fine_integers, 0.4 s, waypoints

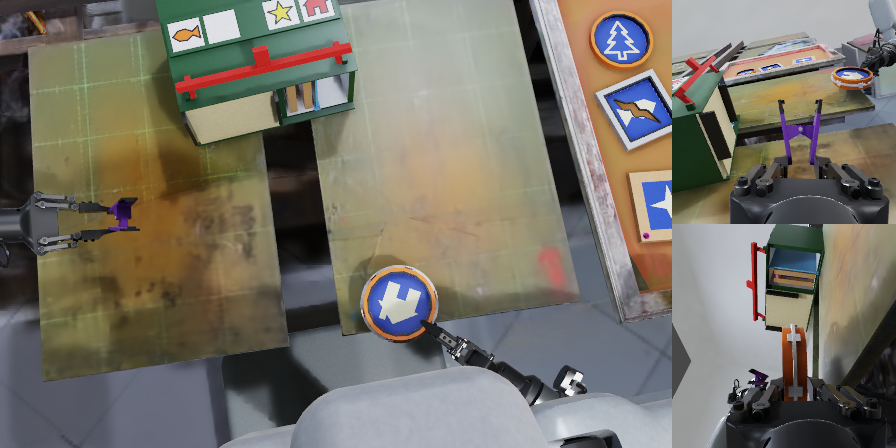R 195 -154 52, 72 69 3, 12 -8 -99, 27. L 427 289 126, -1 -92 -39, -98 8 -16, 30. Camera 112 5 1153, 24 -4 -97, -18 -98 0
19455,-15355,5175,-15034,5173,-7479,2695,42726,28863,12611,13725,-16577,10842,2963

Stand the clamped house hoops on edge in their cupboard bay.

25156,-13393,8393,-16236,221,-8772,0,42143,24569,11101,14572,-17338,9994,0
